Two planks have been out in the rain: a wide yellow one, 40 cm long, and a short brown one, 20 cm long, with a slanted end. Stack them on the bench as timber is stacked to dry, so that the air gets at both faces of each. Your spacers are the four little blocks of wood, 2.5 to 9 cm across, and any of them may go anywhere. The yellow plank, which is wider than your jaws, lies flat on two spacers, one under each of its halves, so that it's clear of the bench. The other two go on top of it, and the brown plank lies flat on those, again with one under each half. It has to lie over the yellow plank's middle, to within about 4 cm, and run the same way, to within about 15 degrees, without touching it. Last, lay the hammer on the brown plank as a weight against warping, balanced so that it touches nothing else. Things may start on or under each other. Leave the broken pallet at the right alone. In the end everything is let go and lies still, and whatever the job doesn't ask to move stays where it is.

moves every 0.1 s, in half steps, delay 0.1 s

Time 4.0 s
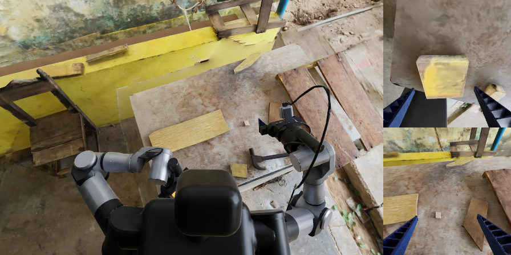C568 R577735358479556580597501525104e603740262 L479782287514598486570500571103e403720299

L500524498
L500516498
L500508498500500500460
L500504498500500500460
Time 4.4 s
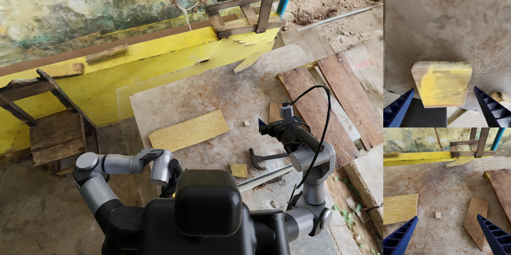C568 R577735358479556580597501525104e603740262 L479786287514598486570500571090e403722298

L500500498500500500460
L500500500500500500460
L500500500500500500460
L500500500500500500460
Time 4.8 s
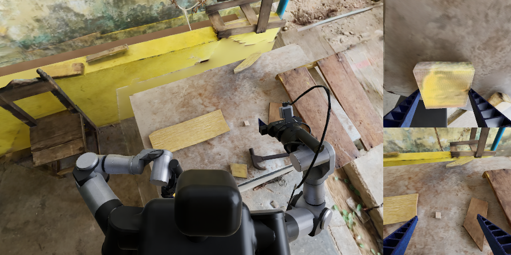C568 R577735358479556580597501525104e603740262 L479786287514598486570500571080e403722299

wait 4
L502488502
L505476507
L521450537502508500490
L536434563502512500490
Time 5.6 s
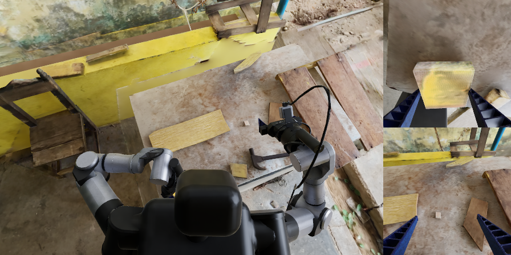C568 R577735358479556580597501525104e603740262 L481781288513598484572502569080e406719302

L555448599502516498490
L564470615502520498490e578460549
L566492618500518500490e583466544
L561506612502518500490
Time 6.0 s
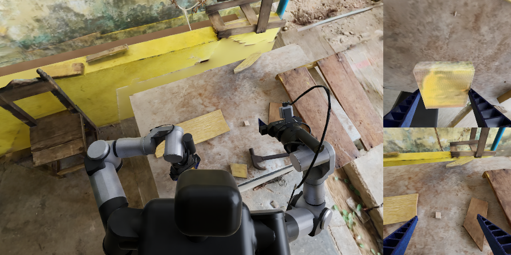C568 R577735358479556580597501525104e603740262 L493774310512598484582499558080e419714310

L543532580500512502490
L528550555500506502490
L511550525
L503540507
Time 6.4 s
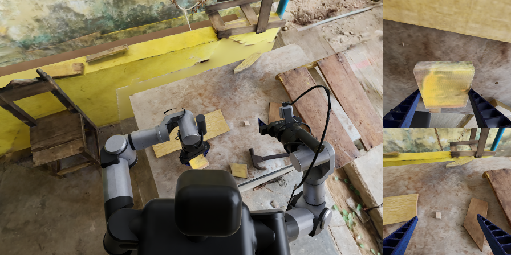C568 R577735358479556580597501525104e603740262 L500782322510598483586500552080e430714313

L498524500e498500500
L500514498e498492502
L497504504
hold
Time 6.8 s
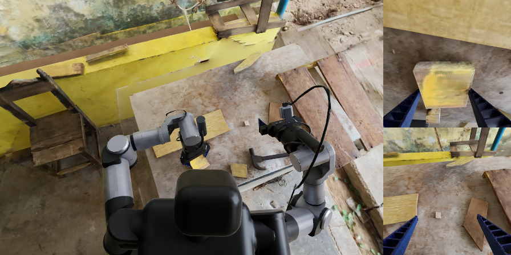C568 R577735358479556580597501525104e603740262 L500786321510598483585500552080e431715313

hold
hold
hold
R493512507492500498460 L500498502500500500524
R485522515485500495460 L500498502500500500524
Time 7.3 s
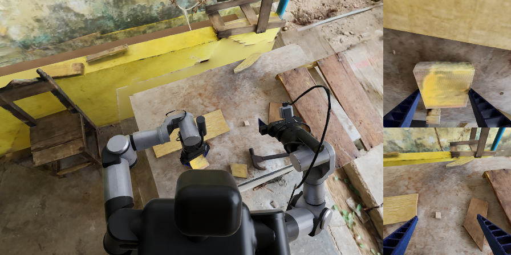C568 R577736358479557579597501525091e603737265 L500786321510598483585500552082e431714313

R465548534464498488460 L500500500500500500520
R450572547448496485478e508406610
R447586550446496485490e487408614 L500486500
R456596546448498483500 L500474500
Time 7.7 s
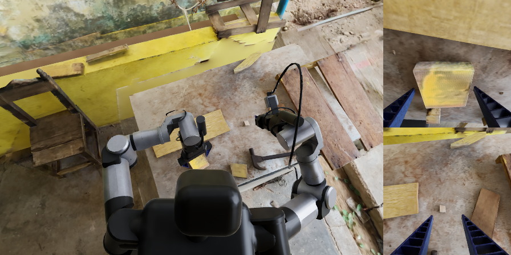C568 R568749367484580557596501527050e602727280 L499785321510598482586501552102e431713313

R467598530464500488500 L489442506504510501500
R480594516481500494500 L476418509504520501500
R495592505490500498500e499512496 L455400519510540502500
R498590500e508516483 L434398523511556504500e473416503
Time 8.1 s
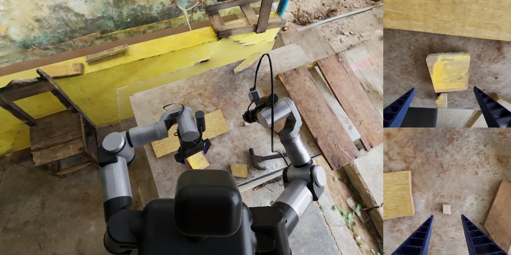C568 R562768371487590543596501527050e596725290 L494770323506599484593500537102e428705314

R505570497 L425418526514564503500e462420496
R501550496 L419442528516566501500
R500522498 L418472524514566501500
R500510498 L419488524515566499500
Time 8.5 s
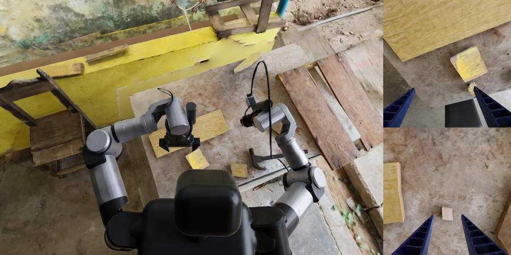C568 R563778371488590541596500527050e596727288 L477757329500600493599499488102e419693312

L418500522513568497500e429472467
L418502522513566495500e424468460
L418502524513566495500
L420502522511566494500
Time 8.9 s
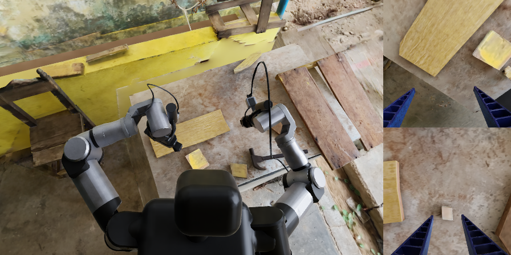C568 R563778371488590542596500527050e596727288 L460757334502600503581500441102e404689304

L420502522510564492500
L420502522508564489500
L435502517504552491500
L450500514504538493500
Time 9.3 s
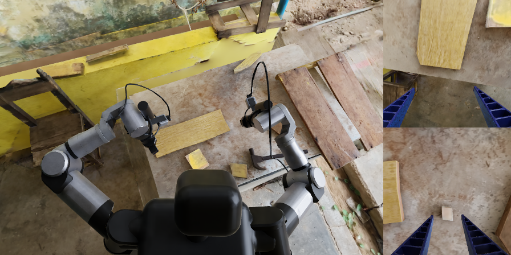C568 R563778371488590542596500527050e596727288 L445757338511599506545500411102e392688294

L474500509503520495500
L487502503
hold
hold
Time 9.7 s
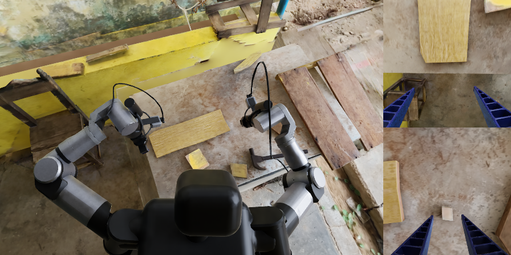C568 R563778371488590542596500527050e596727288 L441757339514599506537501407102e389688291

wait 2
R500512500
R502524500
R502532498
R500532498500500500500
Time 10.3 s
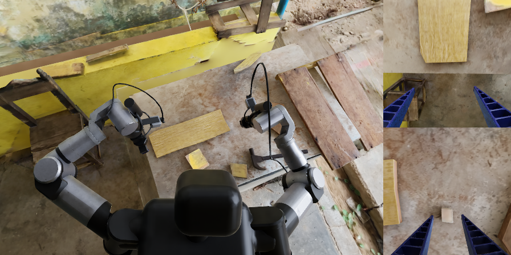C568 R563782371488590542596500527050e596729287 L441757339514599506537501407102e389688290

R500526498
R500518498
R500508498500500500460
R500504498500500500460
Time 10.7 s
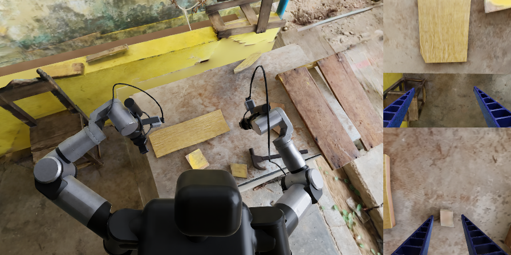C568 R563786371488590542596500527037e596730287 L441757339514599506537500407102e389688290

R500500498500500500464
R500500500500500500480
R500500500500500500480
R500500500500500500480
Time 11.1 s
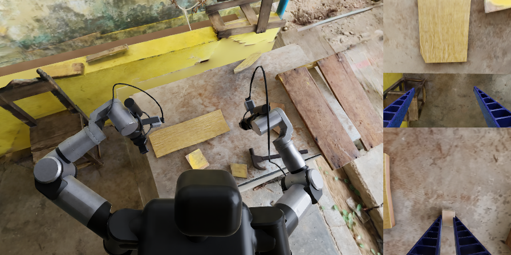C568 R563786371488590542596500527021e596730286 L441757339514599506537500407102e389688290

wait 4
R499488496
R495474493500496500490
R473452470500486500490
R455438450500478498490
R440466433502472500490
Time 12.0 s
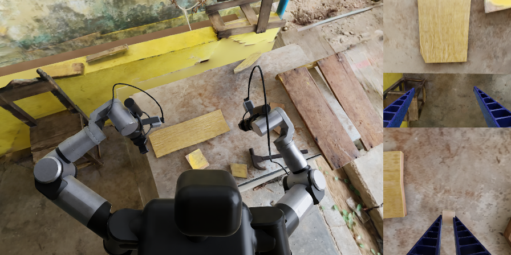C568 R558778365485590540593500536021e598729285 L441757339514599506537500407102e389688290

R436502424502470500490
R451534439500478500490
R471546463500486500490
R489540483498494500490
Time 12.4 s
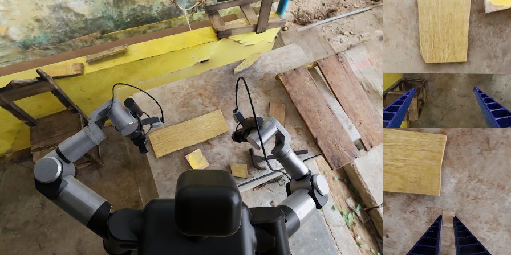C568 R549782354478590539587499550021e600731281 L441757339514599506537500407102e389688290

R495526493
R500512500
R500506498
hold
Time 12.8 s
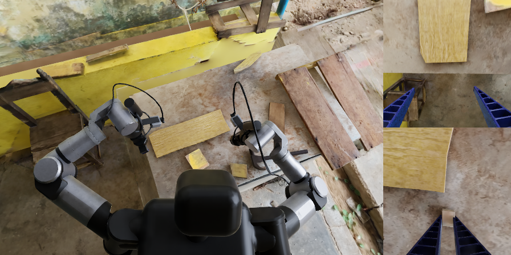C568 R548785353478590538586500551021e599733279 L441757339514599506537500407102e389688291

hold
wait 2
R500502500500500500529 L502510502498502500463
R500502500500500500529 L501520504498504500463
R500500500500500500524 L502548502500502500475
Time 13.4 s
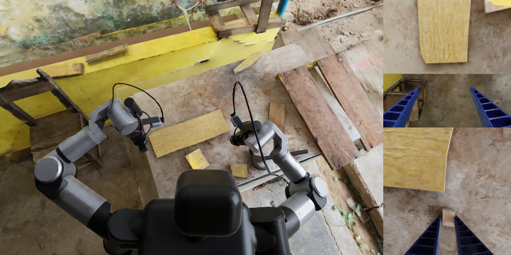C568 R548786353478590538586500551044e599733279 L441759340514599505536500407071e389690291

R500500500500500500505 L500572498500500500494
R500488500 L500584492
R500474502 L499582494
R498446510496514499500 L501558496
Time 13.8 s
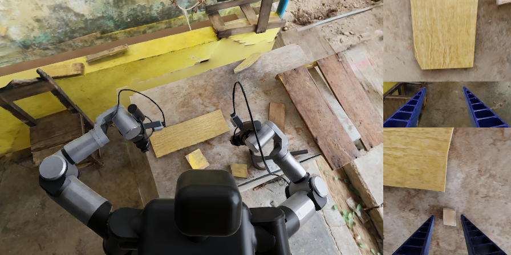C568 R548784353478590537586500551048e598732282 L441774340514599506536501407066e389694291

R497428514492526498500 L501536496
R490440527487542502460 L500516500
R490464531481556502460e459456571 L498506498
R489484533477562503471e455454568 L500502500
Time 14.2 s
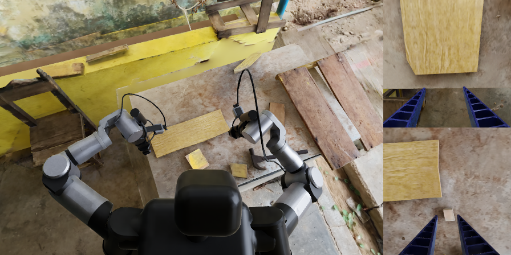C568 R546773357488594533597505522016e593727291 L441778340514599505536500407066e389697292

R495492534477562503491
R491500533476564507500
R491498533480564510500
R491498533481564514500e466462534
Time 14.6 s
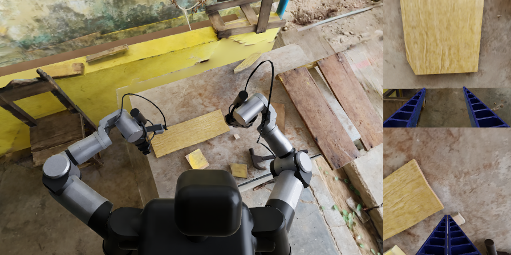C568 R545773363495598520596510475004e583721302 L441779340514599505536500407066e389697292

R491498533482564517500e474456529
R497496536484562517500
R489498533486562520500
R487498534489564522500
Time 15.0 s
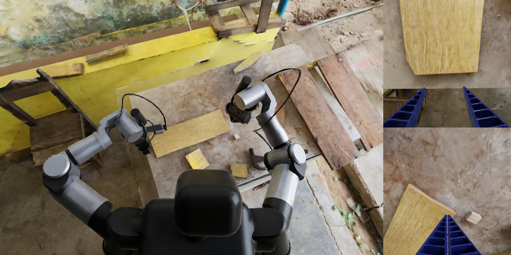C568 R543773370490599512573516433004e577716307 L441779340514599505536500407066e389697292

R489498534493562523500
R492510531496552520500e507500497
R493524525498542518500e509508494
R500528512498526510500
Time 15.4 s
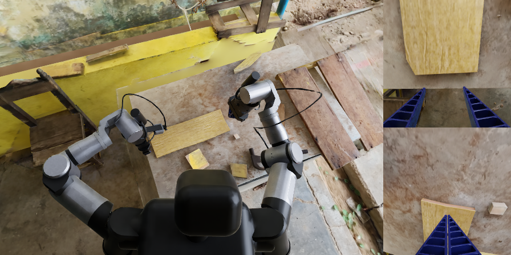C568 R540775376480597515539522411004e575716307 L441779340514599505536500407066e389697292

R501524504499512504500
R499510504
hold
hold
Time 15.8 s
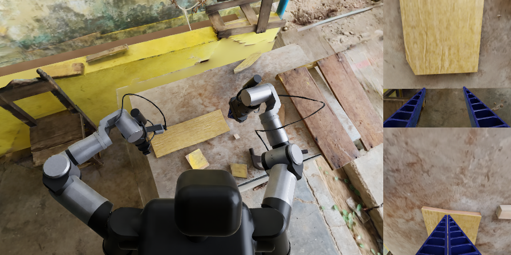C568 R540778377479597515534522409004e576718307 L441779340514599505536500407066e389697292

hold
R494512499 L504512501
R490524498500502502500 L505524503
R493532496 L504532499
R496534497 L502532500
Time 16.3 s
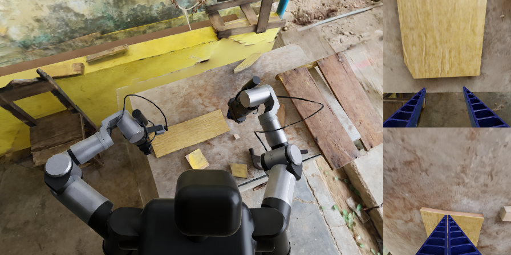C568 R539782377478596516533522408004e575719306 L442782341514599506536500407066e390699293

R498526498 L500526498
R501518496 L498518498
R495510497 L506508501
R487506493 L515504505
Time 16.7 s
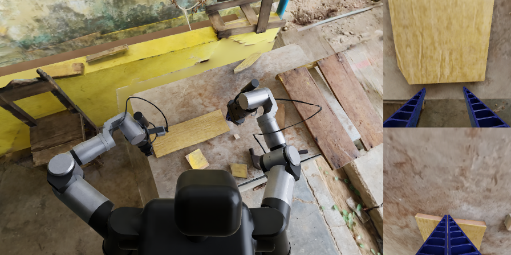C568 R539786376478596515533522408004e575721306 L443786341514599505536500407066e391701293

R479500494 L519498508
R479500494500498502500 L519496508502500498500
R471498490499496506500 L524492511503502495500
R464496488498494508500 L534488511504504493500
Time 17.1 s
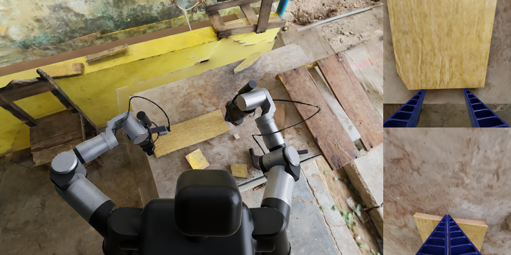C568 R537786376479596516533522408004e575722306 L444787342513599505537500407066e392702295

R458496487498494508500 L540486512506504491500
R451494488498494510500 L546484514506506489500
R453494488498494510500 L545484511506506489500
R453496488498494510500 L545484511506506489500
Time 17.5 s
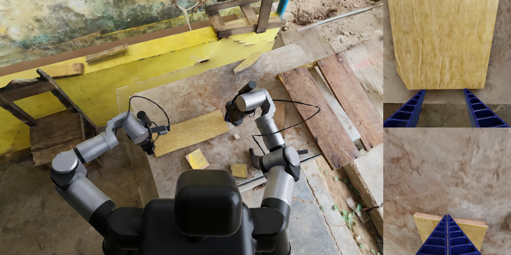C568 R537786376479596516533522408004e575722305 L444787342513599506538501407066e392702295

R455496489498494510500 L545484511506506489500
R453494488498494510500 L545484511506506489500
R453494488498494510500 L545484511504506489500
R453496488498492510500 L545484511504506489500
R453496488498492510500 L545484511506506489500
R455494489498494510500 L545484509506506489500
R454494486496494509500 L545484509506506489500
R454494486496494509500 L545484509504506489500
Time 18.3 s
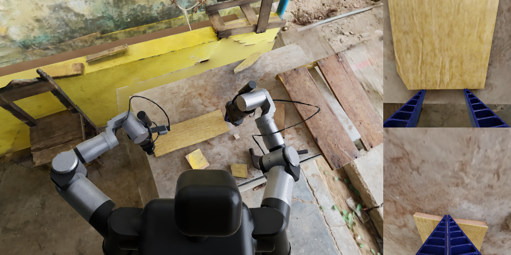C568 R537786376479596516533522408004e575722305 L444787342513599506537501407066e392702295

R453484488498494510500 L545474511504506489500
R453474490500494510500 L545464511507506487500
R457448491500492510500 L547440510507506487500
R463428490500490510500 L552422507506504489500
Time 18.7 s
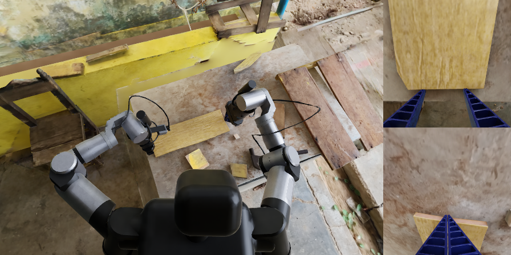C568 R537783375479597515533521408004e576720306 L444783341513599505537500407066e392700295

R481424484500488510500 L571418490508500489500
R497434475500486510500 L590426471506498489500
R515460464498482510500 L609444455506496489500
R528480461498480510500 L621460445508494489500
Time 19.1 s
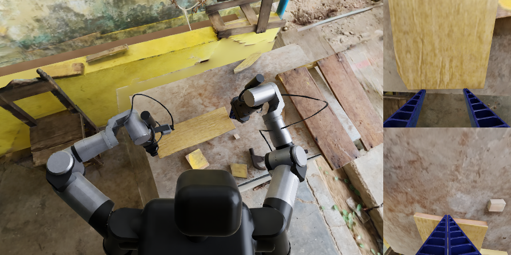C568 R545772373478596515538523410004e581717304 L454773334513599506543500410066e394697297

R534496454496480509500 L627472440508494489500
R532498453496478509500e550490474 L622478441508492491500e556524546
R530504453496480509500e546488473 L618484444506494491500e566532548
R530510455496482507500 L616486452507494487500
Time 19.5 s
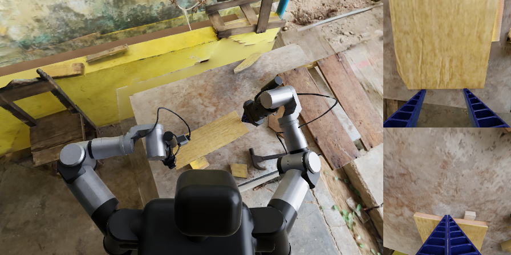C568 R559772367477596512547522414003e591716299 L473772318512599507552500414066e403700304

R509526465496484507500 L592504470508496489500
R492536472496488509500 L568520487508498491500
R474538478496492509500 L547522501508502491500
R467534483494494509500 L536518512508504489500
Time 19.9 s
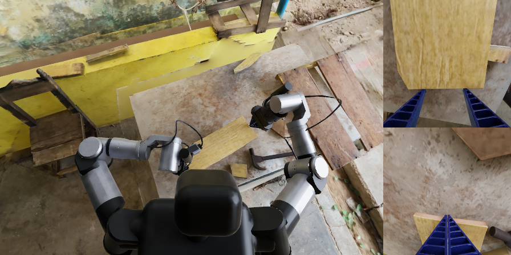C568 R566779363477597511550522416003e595716295 L481777312511599508555501416066e411705309

R462522488496492509500e495504503 L534510515506502489500
R460516486496492509500e498500502 L532502513504502489500
R462502488496494507500 L534492515506502489500
R462498488496494509500 L531488517506504489500
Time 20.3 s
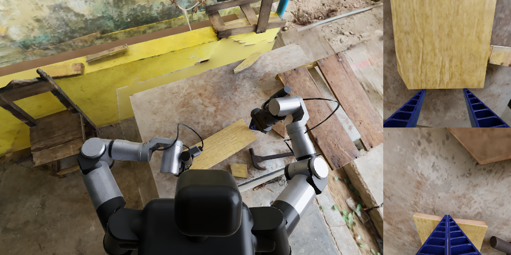C568 R566783363477597511551522417003e595717295 L482781311511599508555501416066e412707308

R469498490496494507500 L526490512506504491500
R477498491499496506500 L519492506504502493500
R485498495500498502500 L512496502501500496500
R492498498 L505498497498500498500
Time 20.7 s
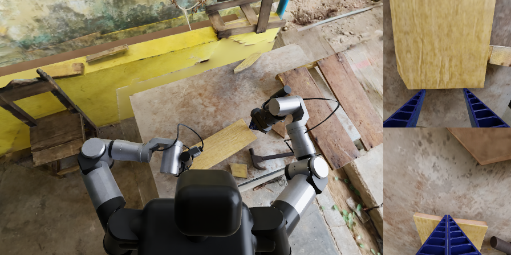C568 R566783363477597511551522417003e595717295 L482781311511599508555501416066e411707308

R501498504500498502500 L496498491
R512498511 L486498487
R511498508 L486500491
R504498501 L495500497
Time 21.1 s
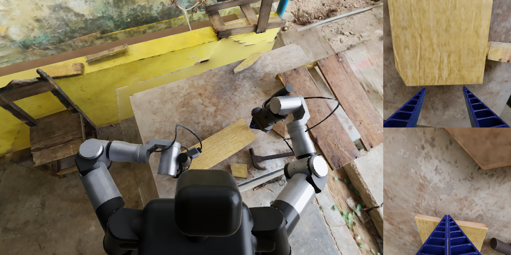C568 R568783365476596511551522417003e595716296 L480781309513599508554500416066e410707307

hold
hold
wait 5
R500488500500500500540 L500486500
R500476500500500500540 L500474500
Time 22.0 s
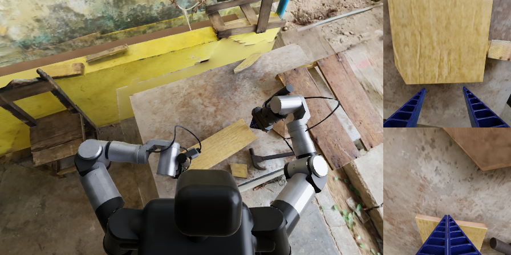C568 R568782364476596510551522417016e595715296 L480780309513599507554499416066e410705307

R496450489501506496540 L499442504499488504500
R491430476501512494540 L497418504499474506500
R476444440500520488540 L500404510499458506500
R466470409497532483528 L494406509494444507500
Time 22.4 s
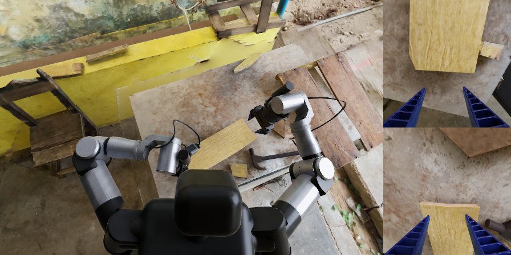C568 R566771358482598512542519411079e600712292 L479765309508599507569500428066e412698309

R459490383494534478512 L494430511493436507500
R458496375495538476500e534474466 L494454511491432506500e512444500
R455502370493540476500e519468486 L493480507489432506500e505454497
R453502370490538478500 L490494510489432506500
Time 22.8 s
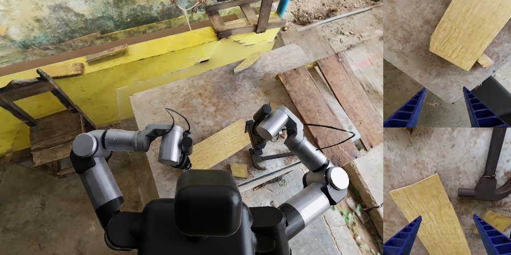C568 R557770333501600509513509401091e606710286 L478755310501600502595499469066e414690310

R455514381490534482500 L491500504485432503500
R459528393489530483500 L491500506485432501500
R472536427490520488500e483500521 L491502504488438500500
R480536457495510495500e493486515 L491502502488446500500e478486487
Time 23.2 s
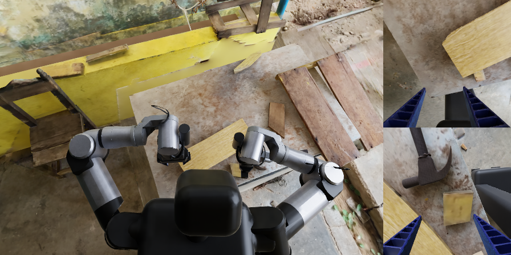C568 R549775312514599499490501400091e604711288 L476755311502600492598500518066e411687308

R495520483 L496500501492464498500e486482489
R499506496 L495498505498480500500
L498500502498492500500
Re501482504
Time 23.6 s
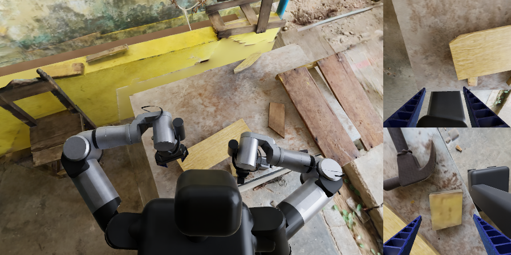C568 R549777309515599498488500401091e604709290 L475755312504599489594500535066e409686307

Re501482504
hold
hold
hold
